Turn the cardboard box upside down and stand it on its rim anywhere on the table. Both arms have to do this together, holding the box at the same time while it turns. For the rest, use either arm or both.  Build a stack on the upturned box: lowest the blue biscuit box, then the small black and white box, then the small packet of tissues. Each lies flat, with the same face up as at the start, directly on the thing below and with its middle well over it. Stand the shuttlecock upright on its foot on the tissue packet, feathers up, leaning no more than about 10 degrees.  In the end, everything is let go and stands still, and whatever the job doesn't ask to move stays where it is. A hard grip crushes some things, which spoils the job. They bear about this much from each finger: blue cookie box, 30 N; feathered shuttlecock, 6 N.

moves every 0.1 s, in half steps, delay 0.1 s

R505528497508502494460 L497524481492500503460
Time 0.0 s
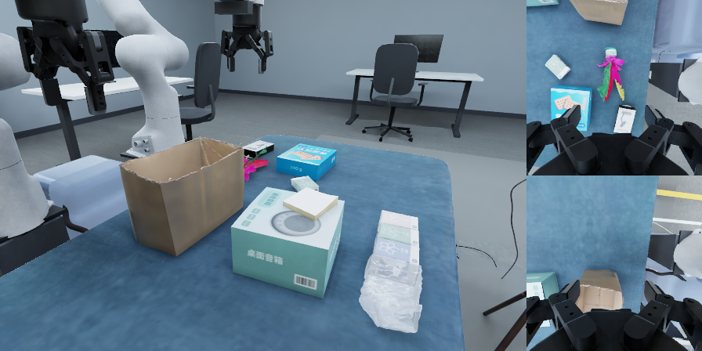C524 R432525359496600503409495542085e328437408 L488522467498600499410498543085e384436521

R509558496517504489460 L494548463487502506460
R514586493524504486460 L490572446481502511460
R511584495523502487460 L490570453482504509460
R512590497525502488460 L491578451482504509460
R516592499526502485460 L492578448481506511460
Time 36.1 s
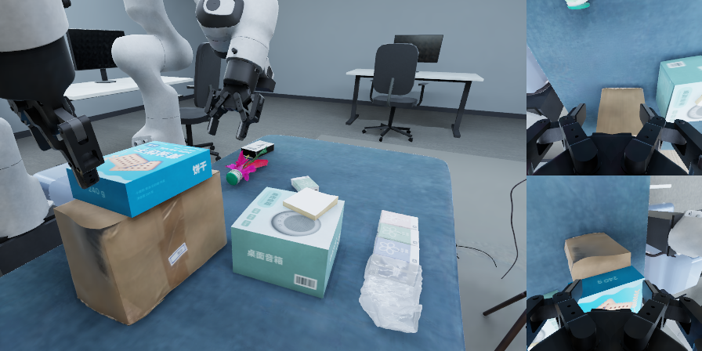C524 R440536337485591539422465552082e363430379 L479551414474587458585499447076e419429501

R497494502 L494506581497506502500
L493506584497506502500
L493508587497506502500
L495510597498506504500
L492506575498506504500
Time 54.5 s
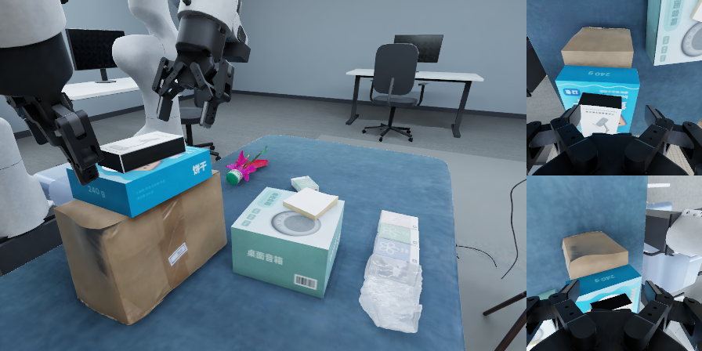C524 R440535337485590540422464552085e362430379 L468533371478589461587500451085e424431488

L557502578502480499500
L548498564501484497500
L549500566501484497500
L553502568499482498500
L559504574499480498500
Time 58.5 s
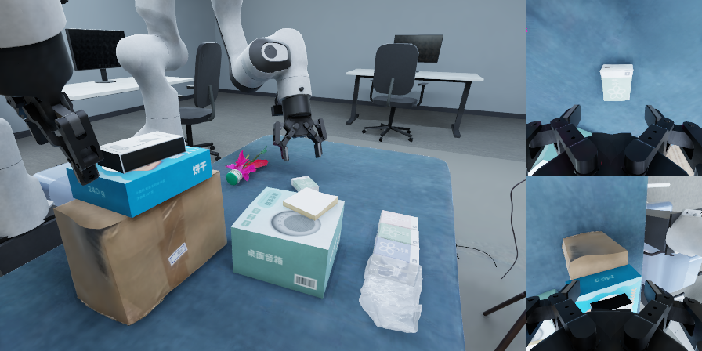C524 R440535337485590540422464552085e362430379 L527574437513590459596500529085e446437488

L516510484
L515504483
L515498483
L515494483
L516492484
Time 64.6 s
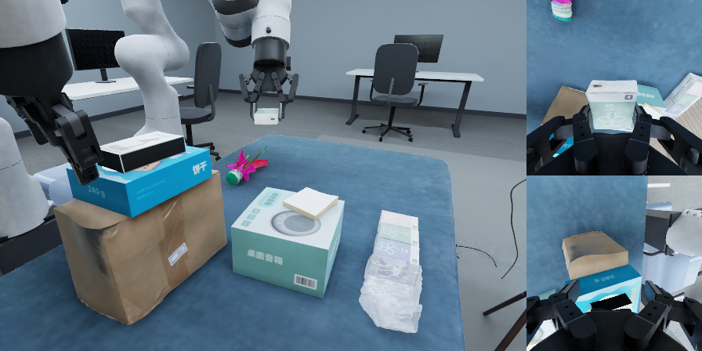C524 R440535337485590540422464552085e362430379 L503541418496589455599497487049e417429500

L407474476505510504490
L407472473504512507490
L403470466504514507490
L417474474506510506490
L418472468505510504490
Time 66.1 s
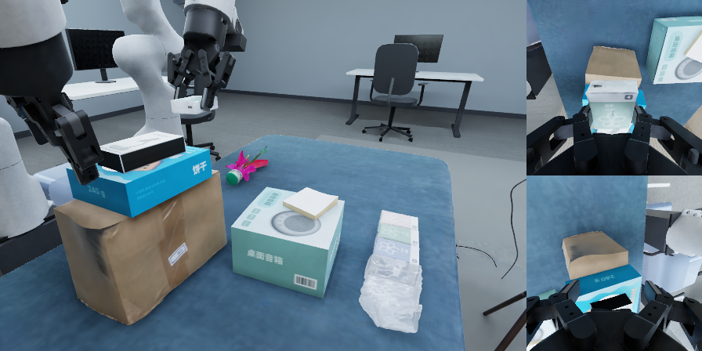C524 R440535337485590540422464552085e362430379 L467529388484589456591496459049e408429501

L449486450508510504490
L453486445511512505490
L460484440511512505490
L461484435509512503490
L467486443508510504490
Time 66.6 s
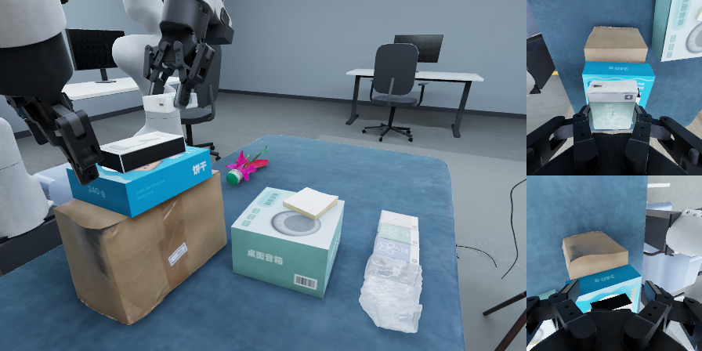C524 R440535337485590540422464552085e362430379 L460525376480589458587496451049e412429496

L469496451509510503490
L473502460511510505490
L476506468509508503490
L478506474509506503490
L479506483509504503490
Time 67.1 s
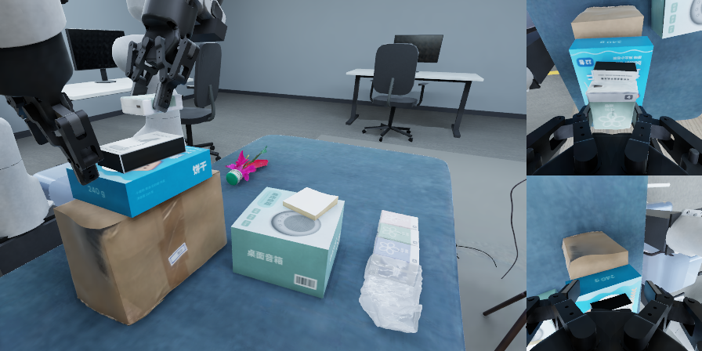C524 R440535337485590540422464552085e362430379 L456524364476588460583496444049e420430489

L481504489511502502490
L483502492510502501490
L481502493510502501490
L482502495510502501490
L483502497510502501490
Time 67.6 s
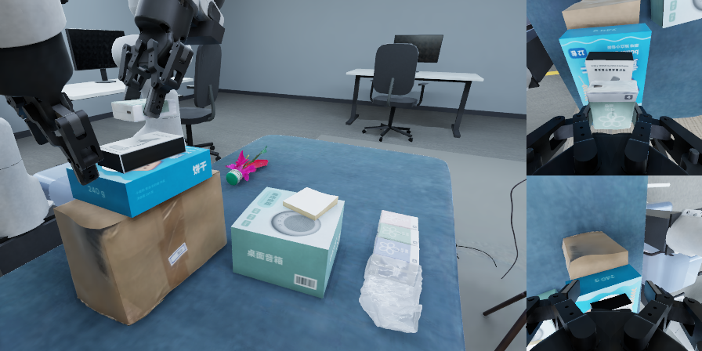C524 R440535337485590540422464552085e362430379 L455525359475588461581497441049e423431486

L485502503510500501490
L486500507510500501490
L486500512510498501490
L486498514510498501490
L487498516510498501490
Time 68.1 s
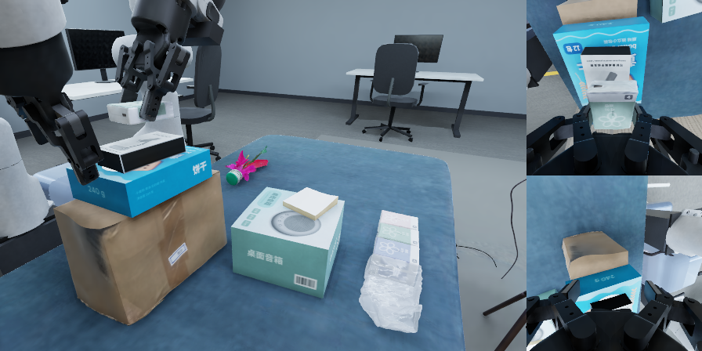C524 R440535337485590540422464552085e362430379 L454525357474588461580497440049e425432484

L487498516510498501490
L488498515508498502490
L493496512
L498496511
L501496509
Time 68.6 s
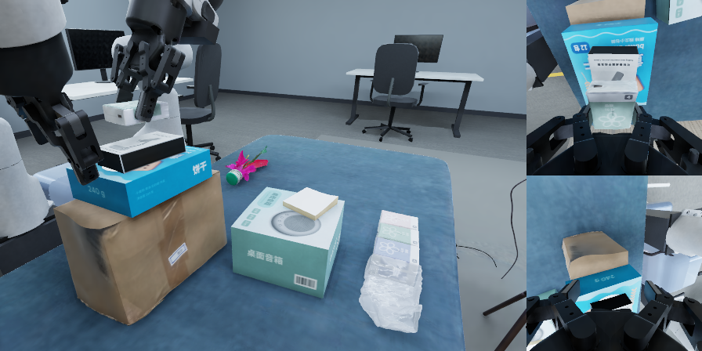C524 R440535337485590540422464552085e362430379 L452525358473589464580500440049e424432484

L503496508
L502498506
L501498504
hold
L498502504
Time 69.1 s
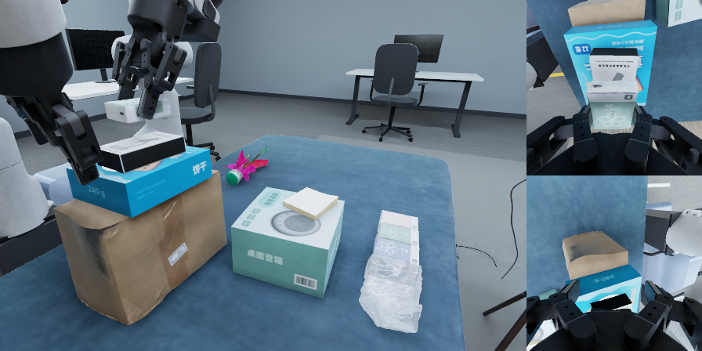C524 R440535337485590540422464552085e362430379 L453525359473590465580500441049e424432484

L498504504
L499504503
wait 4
L502514499
L501530497
L501538497
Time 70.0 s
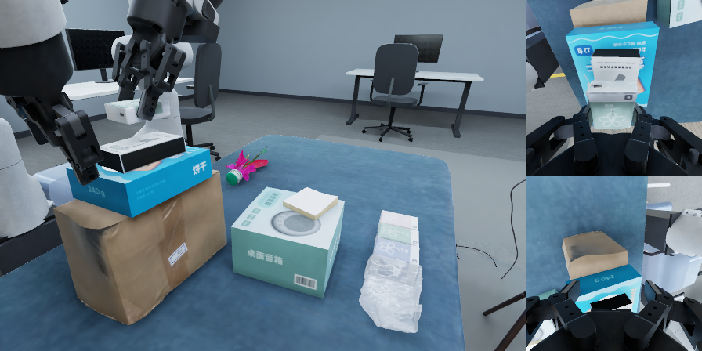C524 R440535337485590540422464552085e362430379 L452525359473590465580501440049e424432485

L502542492
L502538489
L503534483
L504530481
L504526481
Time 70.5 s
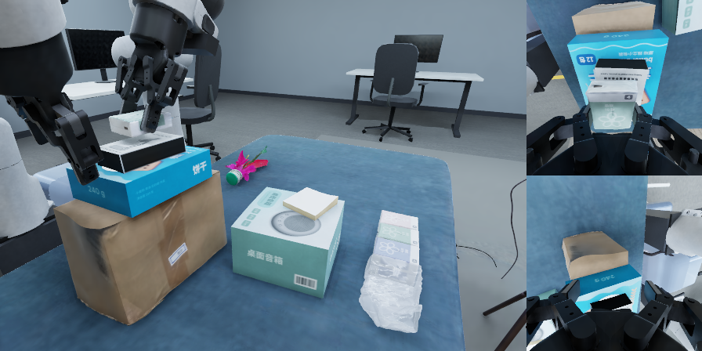C524 R440535337485590540422464552085e362430379 L452530361474591466581502441049e424432484

L504524481494502499490
L504522481494502499490
L502518482494502499536
L502516482494504499536
L502512482494504499536
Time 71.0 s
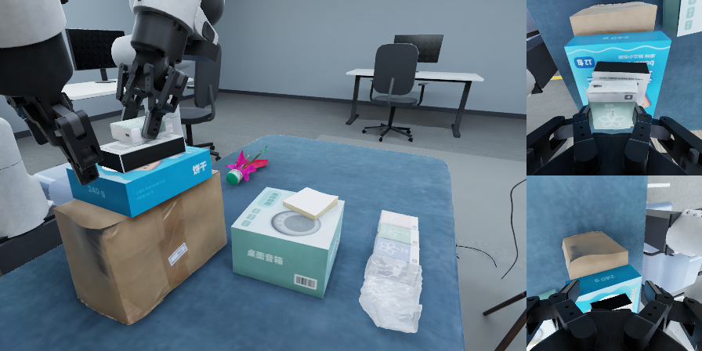C524 R440535337485590540422464552085e362430379 L452533361474591466581501442052e425432483

L504512481496504501529
L505512482496502501521
L505512482496502501512
L503510483
L500506486
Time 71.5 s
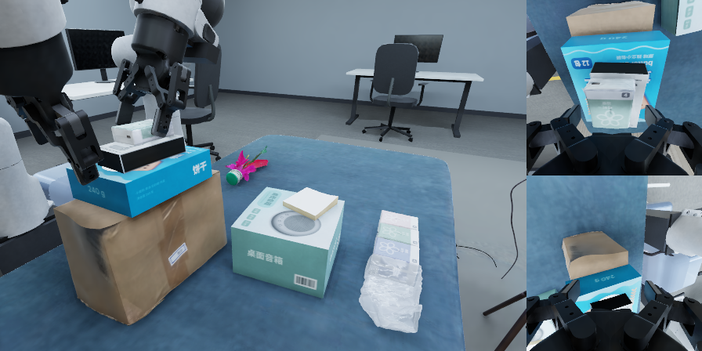C524 R440535337485590540422464552085e362430379 L453534361475590466581500441085e425432483

L498500487
L498496489
L497494492
L498494497
hold
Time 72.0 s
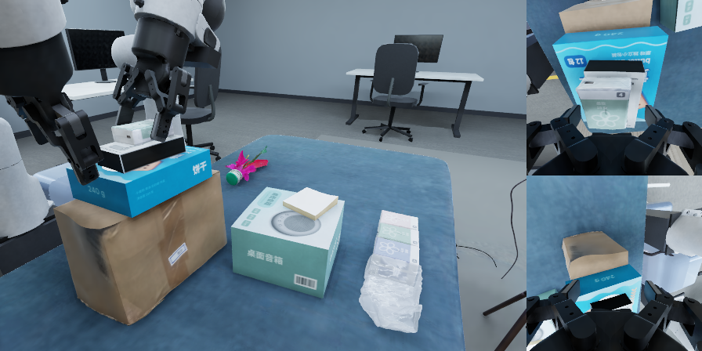C524 R440535337485590540422464552085e362430379 L453535359474590465581500441085e427433481

hold
L501470504
L501440504
L499430506
L516424530503496501500
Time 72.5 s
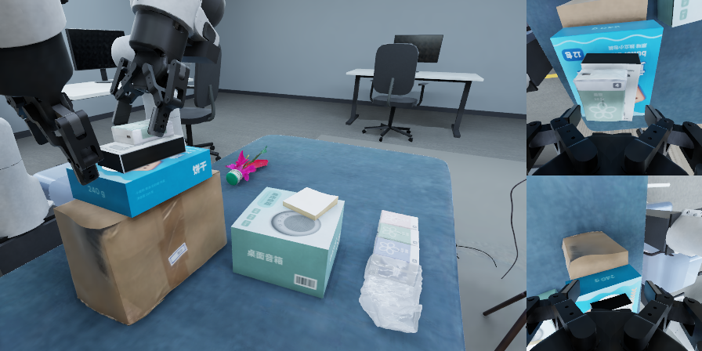C524 R440535337485590540422464552085e362430379 L453531357474589463580499440085e426433482

L534428554504492499500
L546436568506488501500
R512480511 L556452580506484501500
R523460523 L560468590506482501500
R535442534497500499500 L562482596506480501500
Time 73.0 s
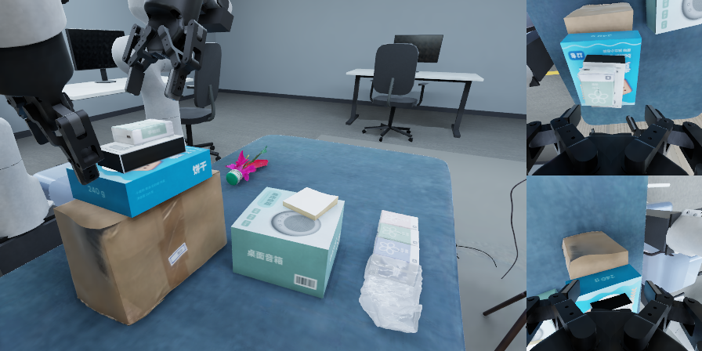C524 R440535337485590540422464552085e362430379 L460520361476589461583498444085e423431487

R532444534 L544492584506484501500
R543454546496500498500 L542494585506484501500
R549468556496498498500 L543494586506484501500
R559476566 L551494594504482499500
R549484556496498498500 L538494583503484501500
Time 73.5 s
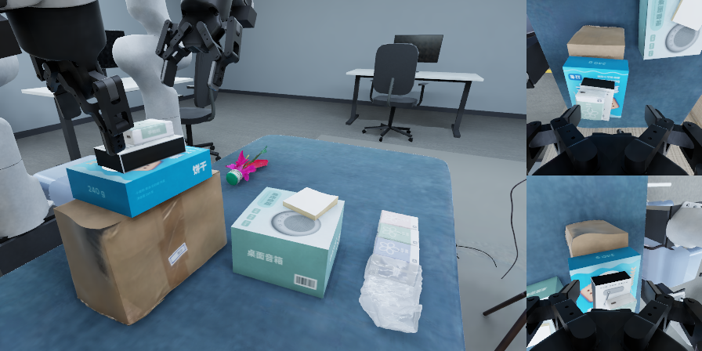C524 R446528343485591538421466551085e361430380 L471519371479589460588499453085e420430491

R554488555 L541494586503484501500
R558492555494500494500 L542494588503484501500
R566496562494500494500 L551492594503482501500
R555496550494500494500 L537494581503486501500
R554498555493500497500 L538494583504486502500
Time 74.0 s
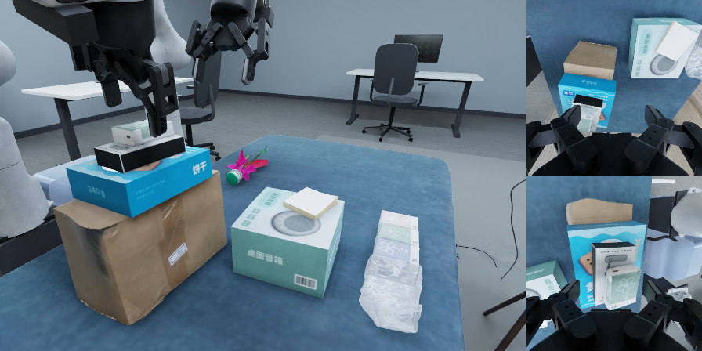C524 R455527355485592536420468550085e362429381 L482518382484589458593499463085e417429495

R556500559492500496500 L538494583504484502500
R563500569492500496500 L547492589504482502500
R552500556495500496500 L535494578504486502500
R550500560495500496500 L536494579504486502500
R548498564494500494500 L538494583504484502500
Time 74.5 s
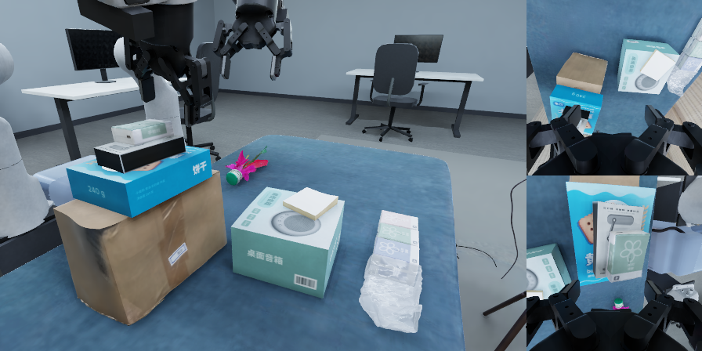C524 R464527368486594532418471549085e365429383 L494517394489589456596499474085e416429498

R552498574492500496500 L546494590503482501500
R544496562495500496500 L533494579504486502500
R542498566495500496500 L535494580504486502500
R544498569494502494500 L537494581504486502500
R545498578492500496500 L545494588504484502500
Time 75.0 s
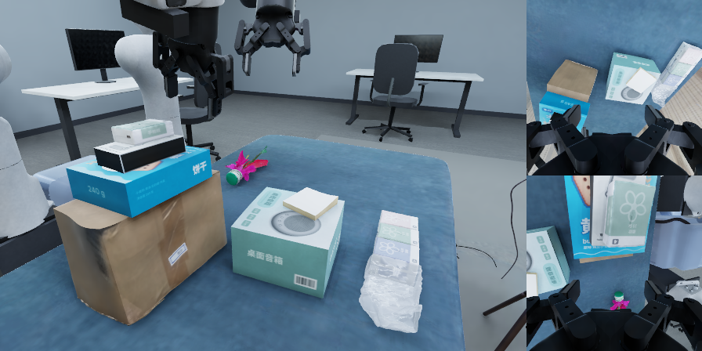C524 R470527380487595529417473549085e367429385 L505517404494589455599499484085e416429500

R539496565494500494500 L532496577504486502500
R539496570494500494500 L533496579506486501500
R541496571494500494500 L535496580506486501500
R545496581494500494500 L543494586506484501500
R539496565495500496500 L533494574506486501500
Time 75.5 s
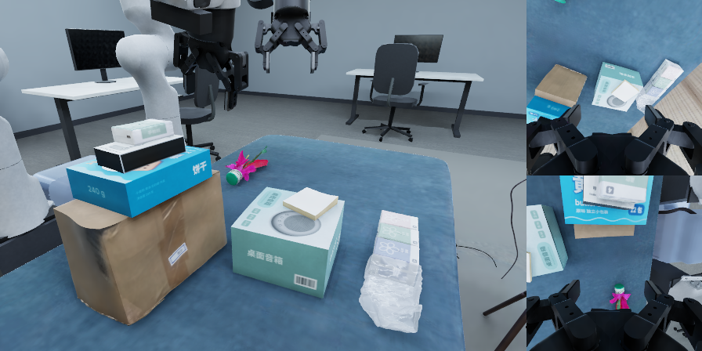C524 R475527393488596525415477548085e369429387 L515516414498589454600499494085e417429501

R541498569495500496500 L537494576506486501500
R543498572495500496500 L541494576504486502500
R548498583494500494500 L550492582504482502500
R541498569494502494500 L540494567504486502500
R542498573494500494500 L543494568507486503500
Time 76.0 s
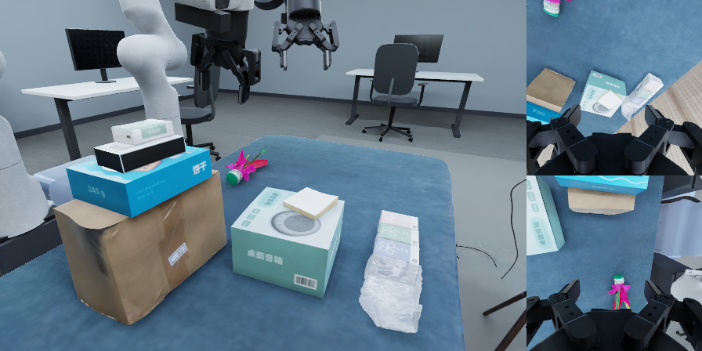C524 R480527407489597522414480547085e373430390 L525516426503589454600499505085e418429502

R541496576494500494500 L548496569507486503500
R544496584494500494500 L559498574505482504500
R537496569497500495500 L548500561505484504500
R535496573495500496500 L551500565504484507500
R532496577494500494500 L553500565506482506500
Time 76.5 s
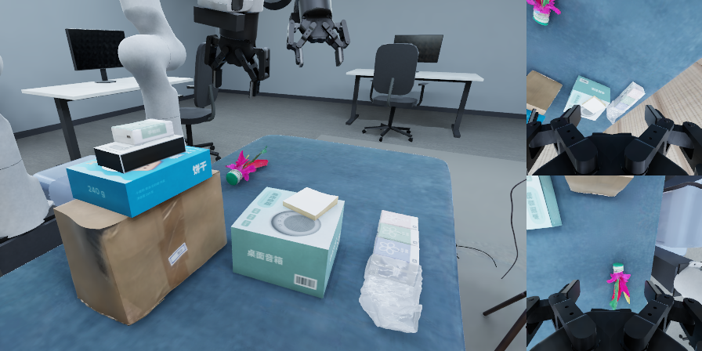C524 R484527421490598519413482546085e377430394 L535515437508589454599498514085e420429502

R532494587494500494500 L562498571506480506500
R527496573494500494500 L547498560504482507500
R524496575494500494500 L551498562504482507500
R522496577493500493500 L553498565504480507500
R521496585493498493500 L561498573504478507500
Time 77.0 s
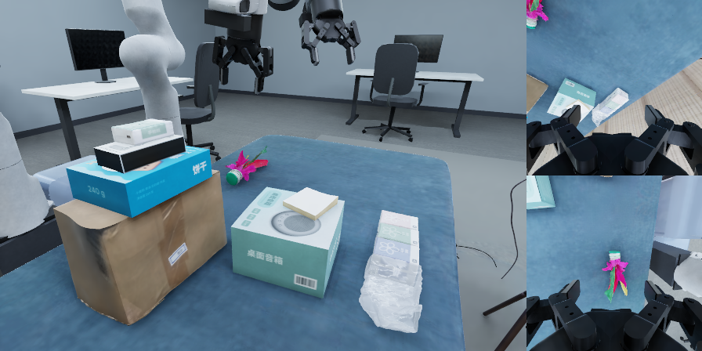C524 R487527434491598517413484546085e380431398 L544514446512589455597498523085e424429502

R520494569493498493500 L548498561504482507500
R516500571490498492500 L551500562504482507500
R516504574490498492500 L554498563504482507500
R515506584490498492500 L562498571504480507500
R514504568490500492500 L550498560504482507500
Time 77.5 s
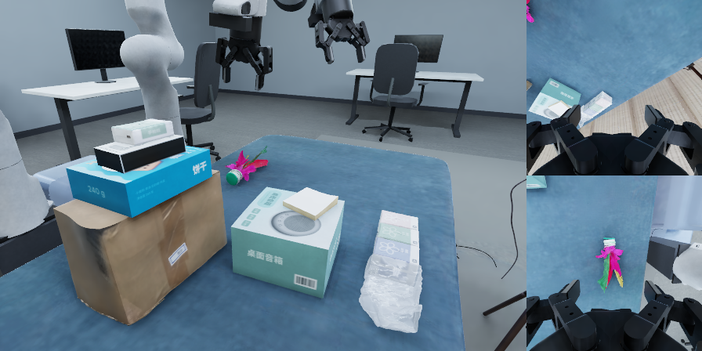C524 R487528448492599514412486545085e382432401 L555514457517588456594498533085e430430502

R515524562490498492500 L531500542504488507500
R517542558490498492500 L510500522504492507500
R516558559490498492500 L498500511504496507500
R516574549490498492500 L492498510504496507500
R516584535489498491500 L492498510504496507500
